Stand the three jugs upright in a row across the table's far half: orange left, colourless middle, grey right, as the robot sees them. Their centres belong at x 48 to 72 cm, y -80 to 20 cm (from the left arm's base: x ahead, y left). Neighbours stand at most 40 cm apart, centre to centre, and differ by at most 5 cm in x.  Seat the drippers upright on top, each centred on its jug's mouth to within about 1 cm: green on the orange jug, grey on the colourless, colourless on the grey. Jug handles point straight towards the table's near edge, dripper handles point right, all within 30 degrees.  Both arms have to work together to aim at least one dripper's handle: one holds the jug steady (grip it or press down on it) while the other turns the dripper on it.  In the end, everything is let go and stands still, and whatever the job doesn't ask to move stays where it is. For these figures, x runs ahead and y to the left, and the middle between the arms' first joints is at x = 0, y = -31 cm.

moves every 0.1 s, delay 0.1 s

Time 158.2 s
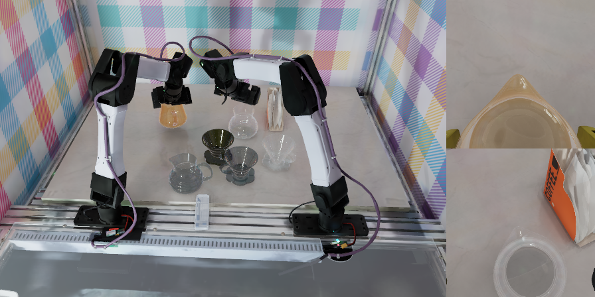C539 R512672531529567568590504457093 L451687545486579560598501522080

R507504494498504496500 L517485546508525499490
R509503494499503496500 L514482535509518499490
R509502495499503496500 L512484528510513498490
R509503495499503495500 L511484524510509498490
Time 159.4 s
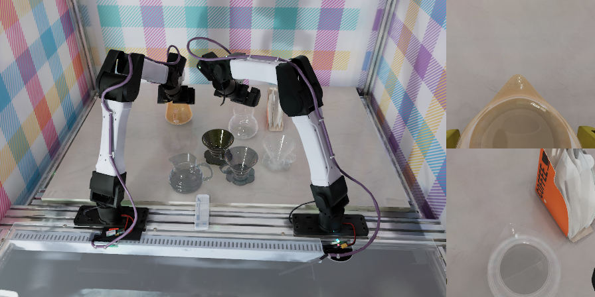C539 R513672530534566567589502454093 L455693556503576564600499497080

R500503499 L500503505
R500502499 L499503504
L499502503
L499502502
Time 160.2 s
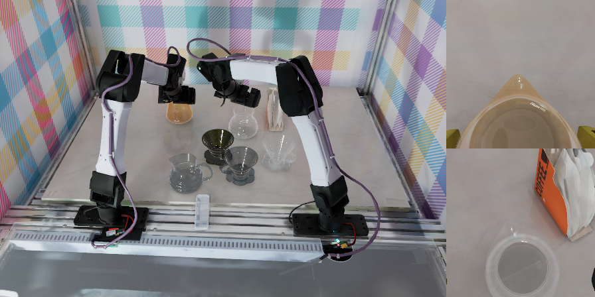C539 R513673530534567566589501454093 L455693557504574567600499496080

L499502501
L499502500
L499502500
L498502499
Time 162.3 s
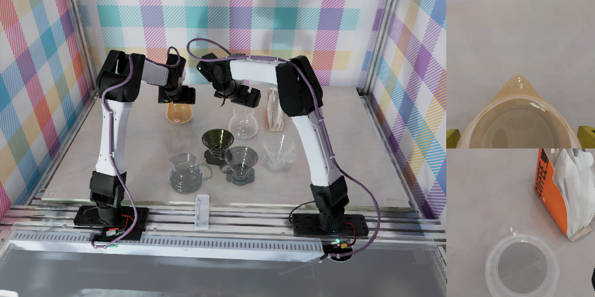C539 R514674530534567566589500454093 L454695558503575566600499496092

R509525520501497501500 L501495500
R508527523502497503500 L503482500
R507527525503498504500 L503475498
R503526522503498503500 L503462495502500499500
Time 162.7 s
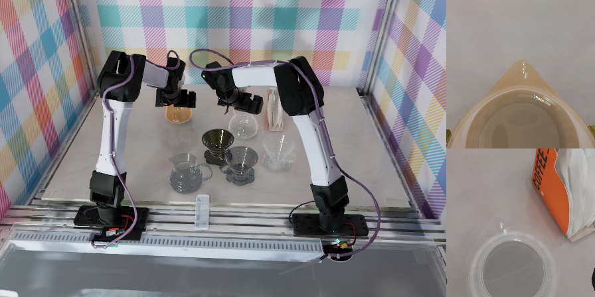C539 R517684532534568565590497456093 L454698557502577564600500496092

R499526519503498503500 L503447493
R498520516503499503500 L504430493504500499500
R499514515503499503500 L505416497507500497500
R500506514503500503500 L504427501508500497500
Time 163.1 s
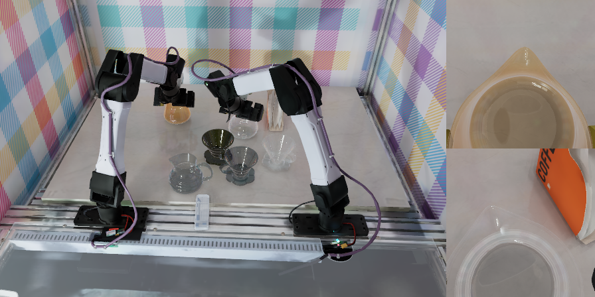C539 R517692534533568566590497457093 L453691554501580561600501496092

R501502512503500503500 L504444500507500497500
R502501511502500503500 L504457497505500498500
R502501509 L506459496504500497500
R502501509 L507457499506500497500
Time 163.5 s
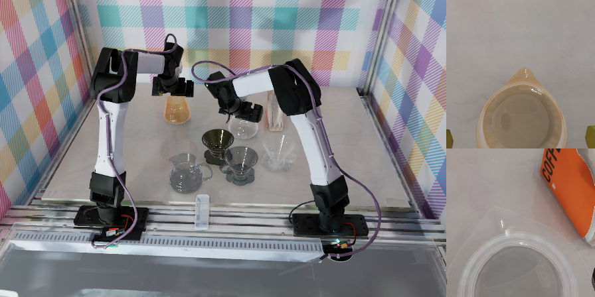C539 R517692535533567567590498457093 L452684553501580561600501497092

R502501508 L508456502508500496500
R502501507 L508458503508501496500
R501501505 L508459503509501496500
R499501502 L508459504509501496500
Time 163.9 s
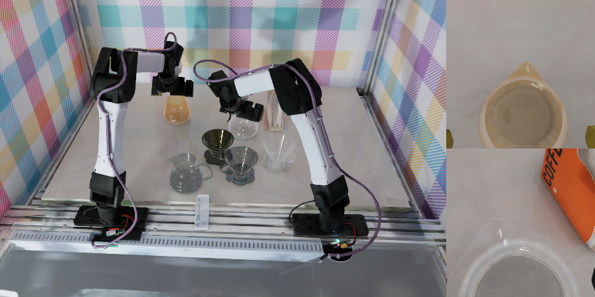C539 R518692537532567567590500457093 L452684552501581559600501497092

L508459504509501496500
R499500500500500500460 L508462504509501496500
R500500499500500500460 L507474503506501497500
R500499499500500500472 L504491501
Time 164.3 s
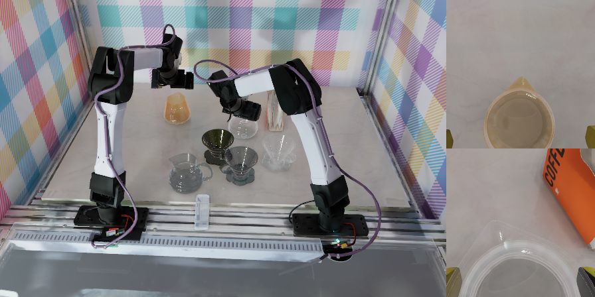C539 R517692537531567567590501457074 L453674553503576565600499496092

R500500499500500500472 L502504501
R500500499500500500472 L501508500
L500508500
L500508500
R501494499 L500508500
R502488498 L500508500
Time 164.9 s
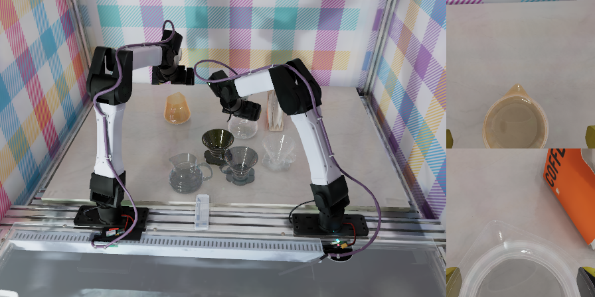C539 R517692537531567567590501457074 L454671553504575566600498496092

R502475497499500499490 L500507500
R501462495 L500507500
R496457495500502499490 L500507500
R490453499502503501490 L500507500
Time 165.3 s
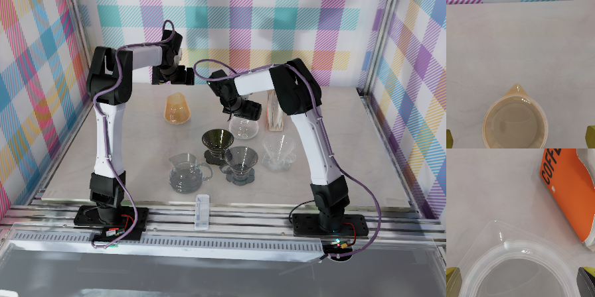C539 R518691536533569565591497458074 L454671553504575566600498496092

R489459516504503502490 L500507500
R490471529504503501490 L500505500
R495485537503503500490 L500503500
R500497539501503499490
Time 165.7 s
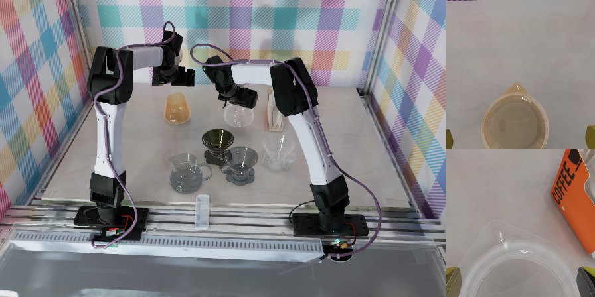C539 R512683543531568566590501457074 L454673553504575566600498496092

R505498538501502498490
R505494533
R502496523502501500490
R500497516
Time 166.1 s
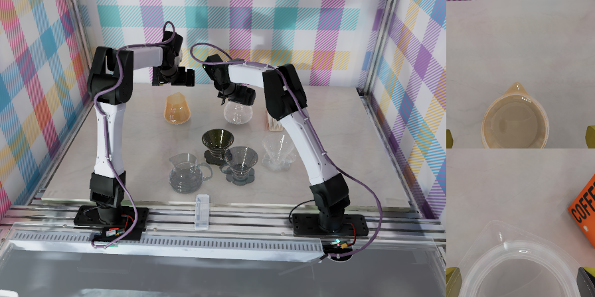C539 R514688554534568565589499454074 L454673553504575566600498496092

R499498512
R499494509503500500490
R498491508505500501490
R497489508505500501490
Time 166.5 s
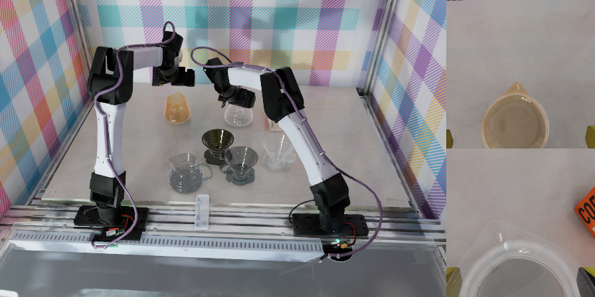C539 R514692555534569563589497455074 L454673553504575566600498496092

R498493508505501502490
R498495507505501501490
R499498506504501501490
R499500505504501501490
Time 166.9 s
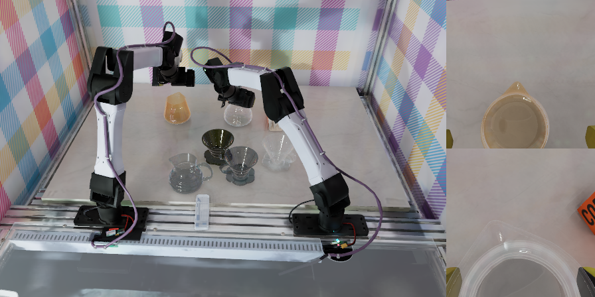C539 R513692556533569565589499455074 L454673553504576565600498496092

R500501504503501500490
R501501503
R501501501
hold
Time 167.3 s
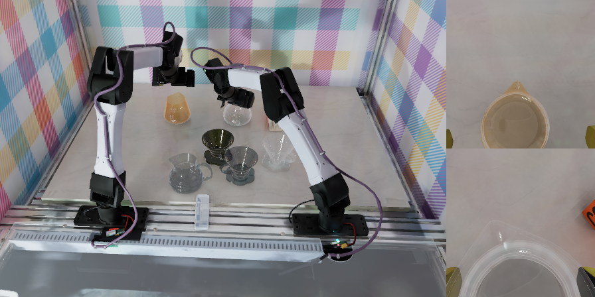C539 R513692557533568566589501455074 L454673553504576565600498496092

hold
R502501501
R502501501
hold
R501501501501500499520
R501501501501500499520
R501500500500500499518
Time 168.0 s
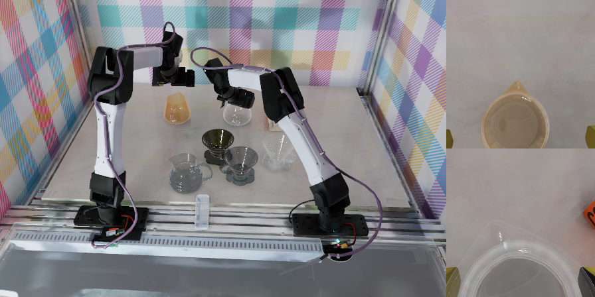C539 R513693557533567566589501455084 L454673553504576565600498496092

R501498501
R500491499
R500485497
R498471494
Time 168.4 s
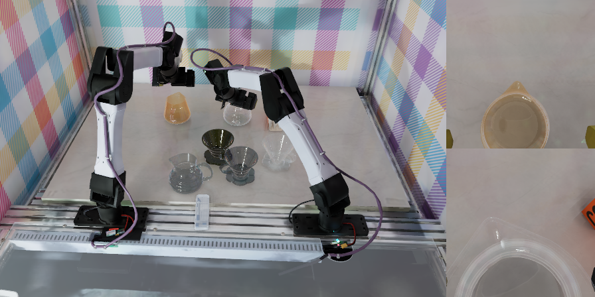C539 R513693557534567566589500454093 L454673553504576565600498496092

R498457491
R503445488 L502500496499500499460
R508441482501499501500 L503501491498501499460
R511442478 L504501488497501498469
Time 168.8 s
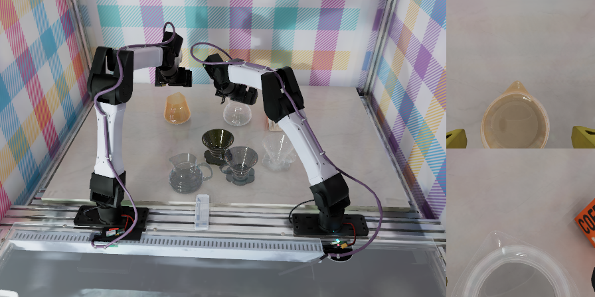C539 R514687556535568565589498454093 L454674553504576565600498496053

R518439475502496502500 L507499481495502497489
R525441473502495502500 L509494476494503495494
R530448471501494503500 L510492469493504495500
R518458484503495505500 L506489473494503496500
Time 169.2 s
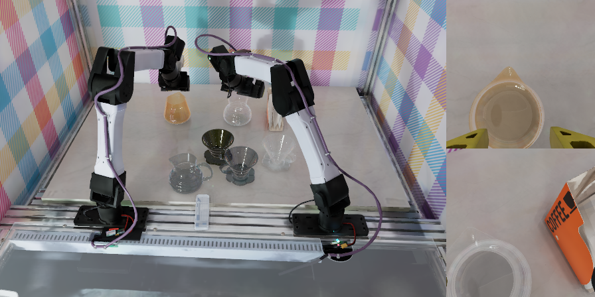C539 R520676548535568565590495457093 L456678550506579561600496495042

R520464486503495506500 L507485467494504495500
R522469483503494505500 L509483461493504493500
R528470476502493505500 L511485453490505493500
R519467484504494506500 L509485462492504494500
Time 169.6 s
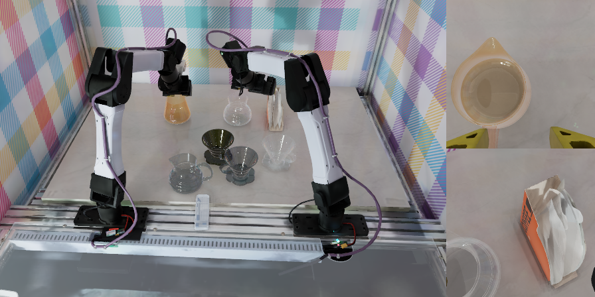C539 R529672543534569564591493459093 L459678542512583555599492492042

R519466486505493507500 L510486460491505494500
R521472483505492507500 L510490455489505493500
R528480475503492506500 L511491448487506493500
R519477484504493506500 L508489458490504494500
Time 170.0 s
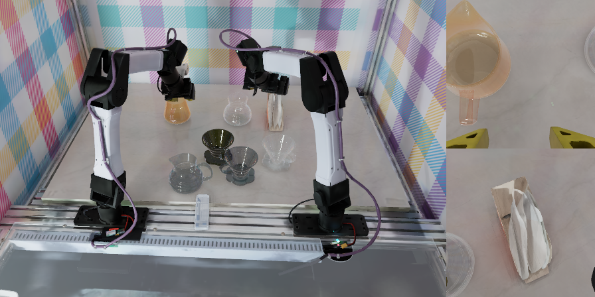C539 R541669535531570565593493463093 L464678531520587546598484487042

R514476488505493507500 L509488457490504493500
R512480488505493506500 L510490453489505493500
R516486483504493506500 L511491448487506493500
R514484485504494506500 L513490444487506492500
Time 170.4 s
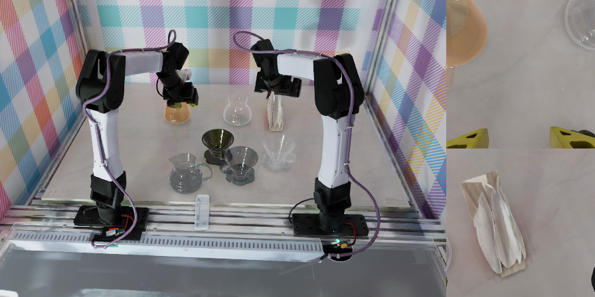C539 R548669530528570565594493466093 L468678520527589537596477485042

R509481490506495506500 L512489446487506492500
R503482494506495506500 L510490448487505492500
R500484496505495506500 L506490460490504494500
R498483498505496506500 L504491464491503495500
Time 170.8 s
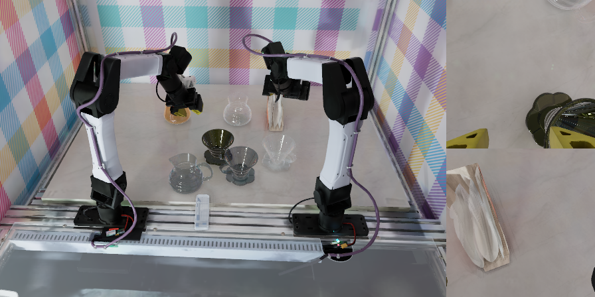C539 R552668528527570566594494468093 L472678510534590528594470482042

R496482499505497506500 L503491467492503496500
R494482499505497506500 L503491468492503496500
R494482498505497506500 L502490471493503496500
R495482498505497505500 L500490473494502497500
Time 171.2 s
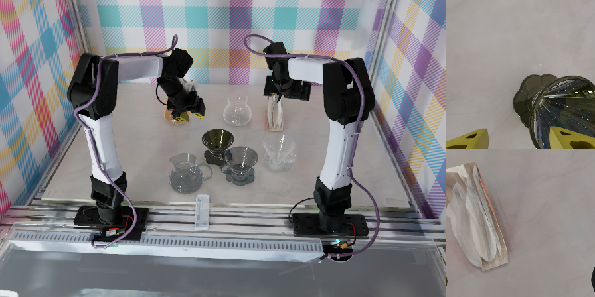C539 R553668528526571566595494468093 L474678504538590521592466482042

R496484499505498504500 L499490477495502498500
R497490500503498503500 L499490477495502498500
R498498500 L498490478495502498500
R499503500 L498490477495502498500
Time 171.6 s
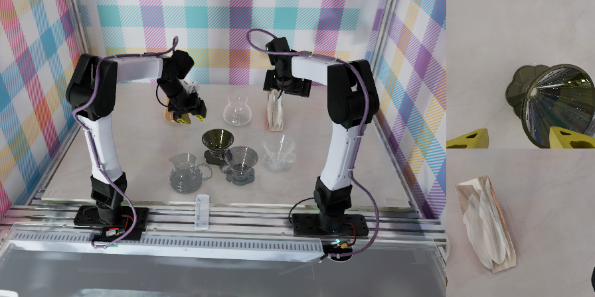C539 R552663527522568570595500470093 L476678501540590518591464482042

R500502500 L498490477495502498500
L498490479496502498500
L497490482496501498500
L496490484497501499500
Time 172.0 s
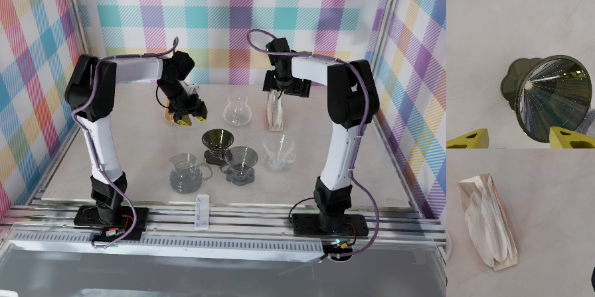C539 R551664527521569569596500471093 L476678499541590516591462482042

L496489485497501499500
L495489486
L495489486
L496491488
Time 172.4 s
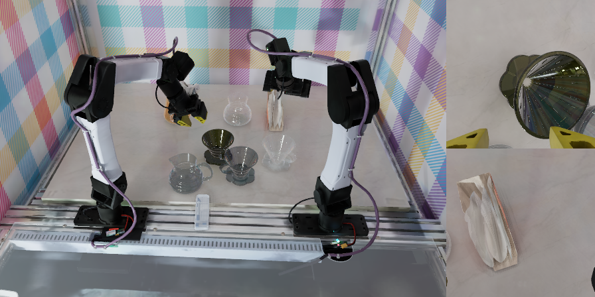C539 R551664527521569569596500471093 L476677497542590515590461482042

L497495492
L498499496
hold
hold
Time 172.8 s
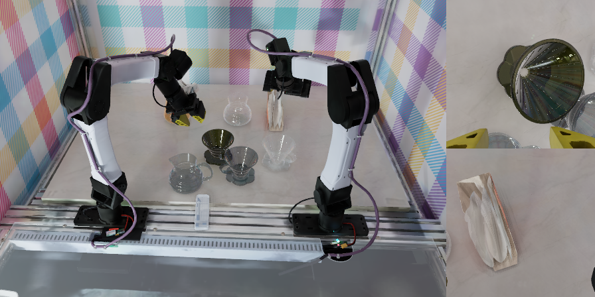C539 R551664527521569569596500471093 L475675495542590513590461482042

hold
L501500502
L501500502
L501500502
L501500502
L501500502
L501500502
L501500502
L501500502
L501500502
L501500502
L501500502
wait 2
L503504504
L506509507501500499500
L510520511
L514530513
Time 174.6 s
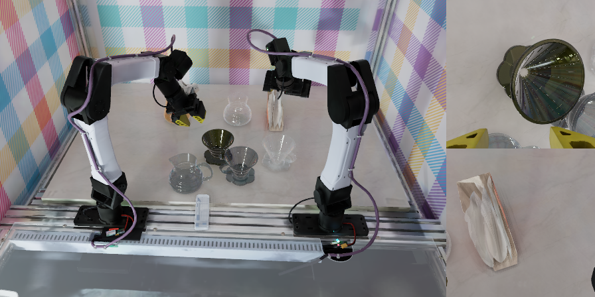C539 R551664527521569569596500471093 L476676496542590514590460482042

L516539510
L516542507
L514536505
L512529505
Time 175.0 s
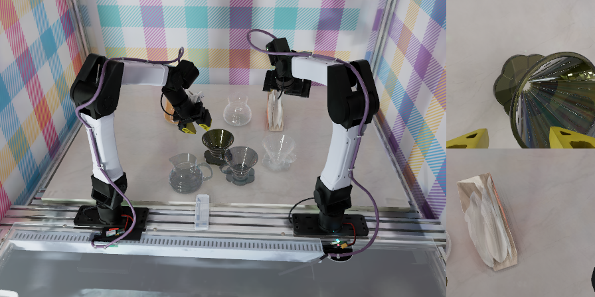C539 R551664527521569569596500471093 L481688498542590512590460481042

L508522505
L506519503
L502514502
R500500500 L500512501
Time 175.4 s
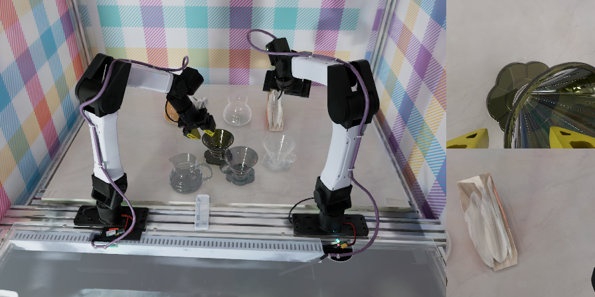C539 R551664527521569569596500471093 L484691498544589513589459481042

R496497496500498500500 L498510501
R491494493499495499500 L497511500500499503500
R481489485498490499500 L496511499499499503500
R474484477497486499500 L496511499499499503500
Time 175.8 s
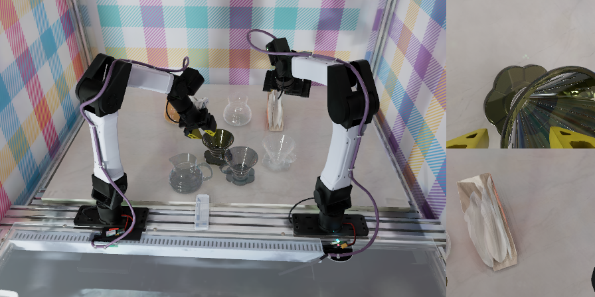C539 R551664527521569569596499472093 L484691499545588514589458481042

R463482469497480499500 L497509499499499503460
R459482464497478500500 L498506499500499502460
R464485467497480501500 L499502500501499501482
R465493466496479500500
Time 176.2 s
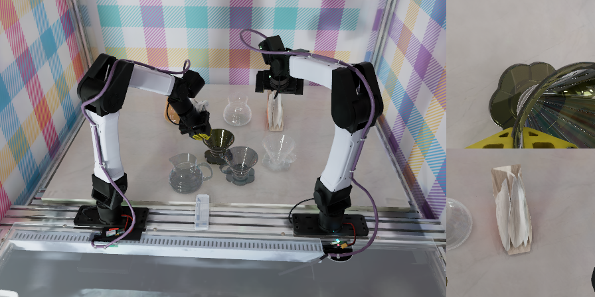C539 R542659521511569572599497487093 L484694499543589513590460482004

R464499464494478499500 L498501499
R466501466494479499500 L498501498
R465505463494479499500 L496497499
R464508461493478499500 L494493501499499501496
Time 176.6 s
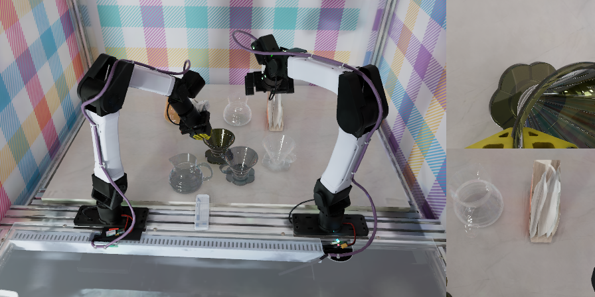C539 R531656515499570572600496505093 L484694499543589514590460482004

R468509463494480499500 L493491501
R467512461493479499500 L489482506498497501496
R467513460493478499500 L486472509498496501496
R470513461493479499500 L486467512499495501496
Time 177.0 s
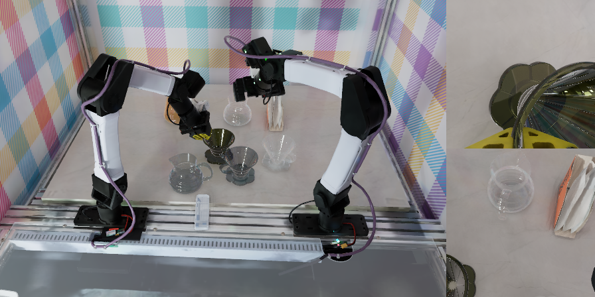C539 R521656507487571569597495523093 L483693499542590513590460483004

R468513460493479499500 L485462519501490499496
R467513459493478498500 L484459522502486498496
R470513461494479498500 L484460521502485498496
R470514460493479498500 L485461522502483497496
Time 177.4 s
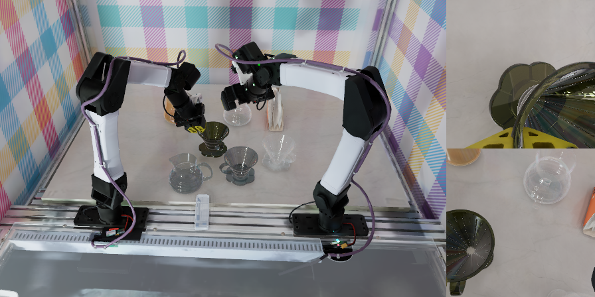C539 R509658498474573563590495543093 L478688504537591516593463494004

R469515460493478498500 L485462521502482497496
R471515462493479498500 L487465518503483497496
R469516460493478498500 L486466519503481497496
R467518460493478497500 L486466520503480497496
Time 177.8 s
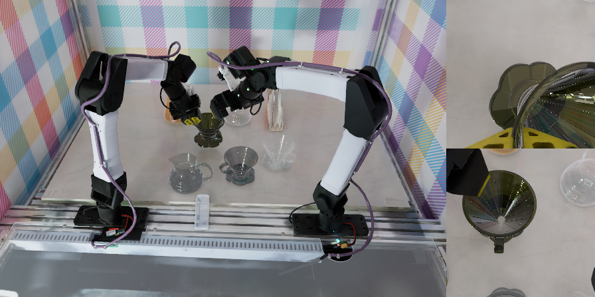C539 R500658490465575557581494558093 L474685509533592522593464509004

R469519463493479497500 L487466520504482496496
R467520462493478497500 L487465521504481496496
R466518462493478498500 L486467521504480497496
R467514464494479499500 L488467520504481497496
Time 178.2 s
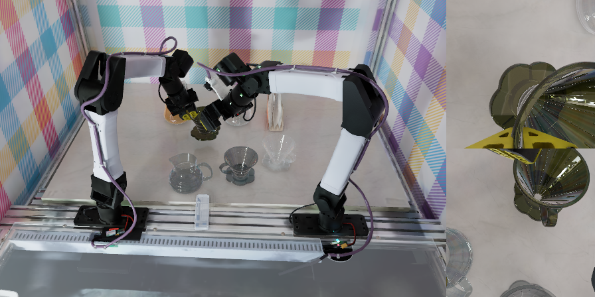C539 R492662482459578548571494570093 L471682513530592527590464523004

R464514464494478500500 L487469521504480497496
R461511464495478501500 L486471521503480497496
R462508467495479502500 L486474519503481498496
R462509467495479502500 L485474522502479498496
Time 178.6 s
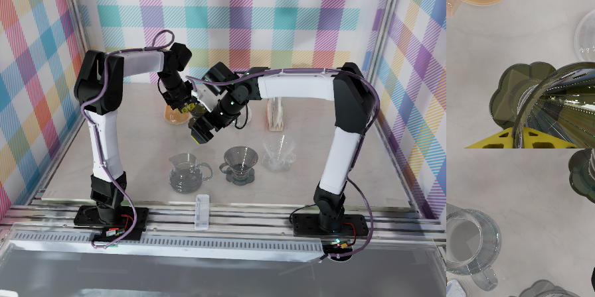C539 R482669473454582535555495584093 L468676518525590535583462540004

R464510468496480503500 L484477523501477499496
R472507473496484503500 L486480520501481499496
R476506475496486503500 L485481520501480499496
R479505479496488503500 L484481519501478499496
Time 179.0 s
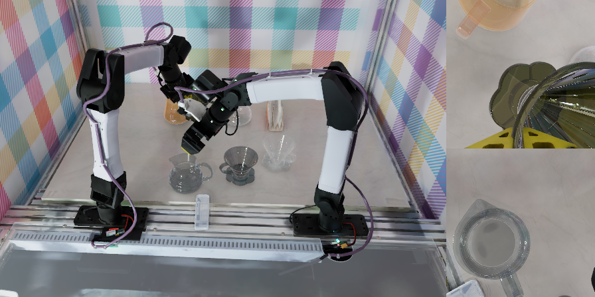C539 R476672468451583528544496590093 L466673523519590539576461553004

R482503482497490503500 L486482517501482499496
R486501484497492503500 L486481517501482499496
R490499486497494503500 L485482516501482500496
R491498487497494503500 L486482516501483500496
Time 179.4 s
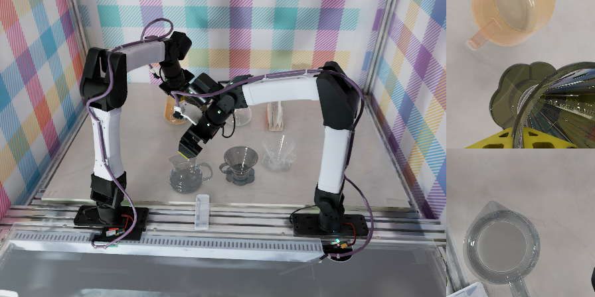C539 R473674466450583525540496592093 L463670528512590541565461566004

R491498487497495503500 L487484514501485500496
R491498487497495503500 L487485512501486500496
R493498489497496503500 L487485512501487500496
R495499493498497502500 L488486511501489500496
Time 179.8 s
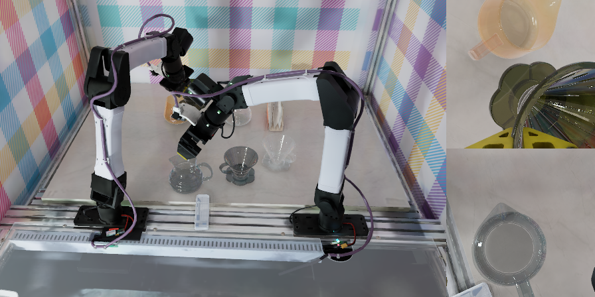C539 R472673464448582522537499593093 L462669531506590543556461573004

R498499497 L488485511501490500496
L489485510501491500496
L490486509502493500496
L491488506501495500496
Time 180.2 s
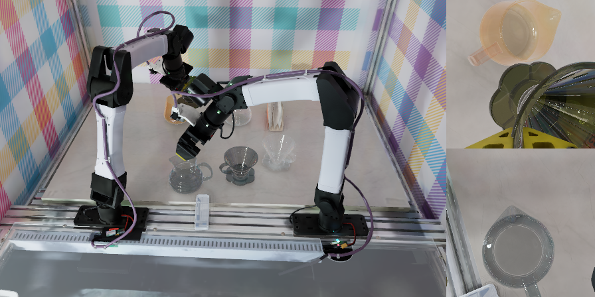C539 R471673463446582520535500594093 L461667533504590543551461577004

L492489505501496501496
L492489505501497501496
L493489505502497500496
L493489505502498500496
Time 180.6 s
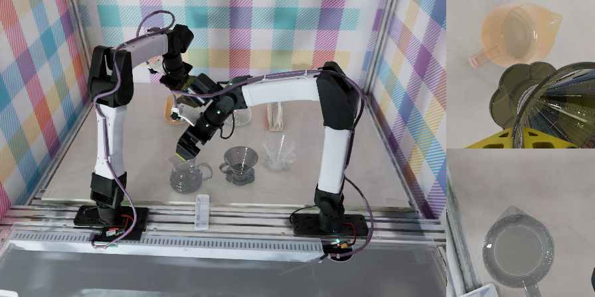C539 R471673463446582520535500594093 L460667533503590543550461578004

L494490504
L496493503
L498497501
hold
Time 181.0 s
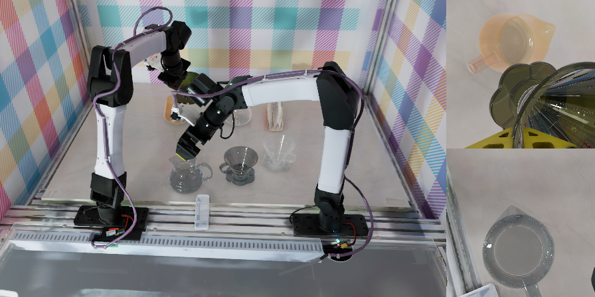C539 R471673463446582520535500594093 L459665534502589545548460578004

hold
hold
hold
R497505501 L496499505
R493510503500501500500 L491499511
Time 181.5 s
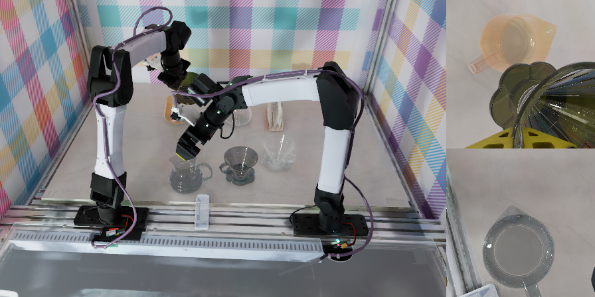C539 R471673463446582520535500594093 L458665534502590544548460578004

R487520505 L482500521
R484529507500502500500 L477502527499501500496
R487527506 L483504522
R490528505 L490508516498503500496
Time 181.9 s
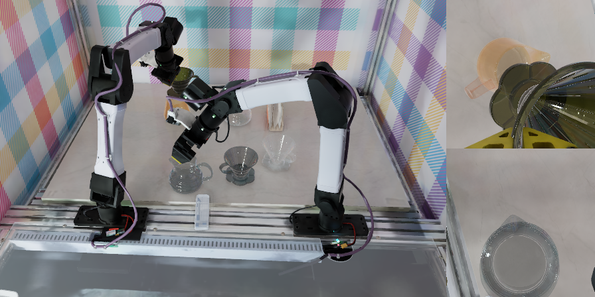C539 R466678464446582520535500594093 L449664543498589546544460580004

R494530504 L496510511498504499496
R496533503500503499500 L498511510499505498496
R499530502499503498500 L500509509499504498496
R500525502499503499500 L502508507500504498496
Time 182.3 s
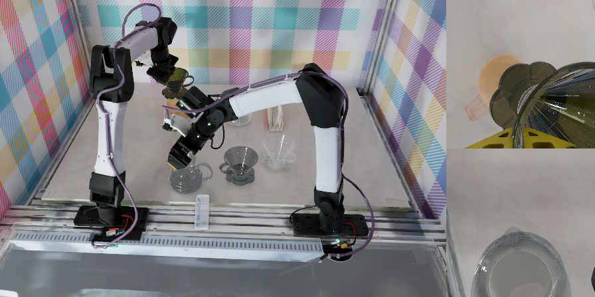C539 R464684464445581520534500594093 L446666545498590544545462581004

R501521503499503499500 L506508506501504497496
R503522502499503499500 L508508505501504497496
R504523502499503498500 L508509505501504497496
R505522501498503497500 L508510504501504497496
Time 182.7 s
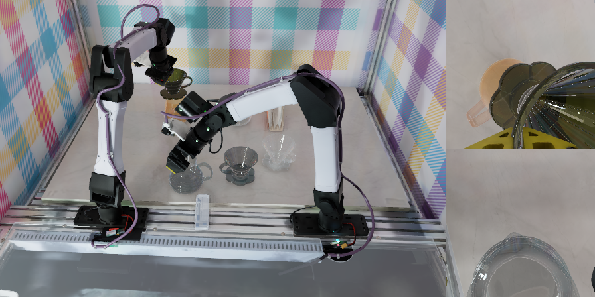C539 R462687465444580520534500594093 L445667546497590544545462581004

R505521502498503497500 L507510504500504497496
R505521501498503497500 L507510503500503497496
R506520501498503497500 L507509503500503497496
R507519501498503497500 L507509503500503498496
